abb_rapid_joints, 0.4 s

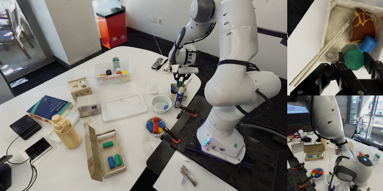R joints -41 41 -6 -122 11 159 -8, 360 -389 107, -4 7 -100, 75 66 1, 39. Camera 34 516 904, 42 -55 -72, -80 -61 0
MoveAbsJ [-40.8,40.6,-5.6,-121.9,11.1,158.6,-7.6], vmax, fine, tool0;
g_MoveTo 38.5;

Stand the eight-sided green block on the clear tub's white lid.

MoveAbsJ [-39.5,39.7,-6.8,-122.5,10.5,157.4,-7.0], vmax, fine, tool0;
g_MoveTo 0.0;
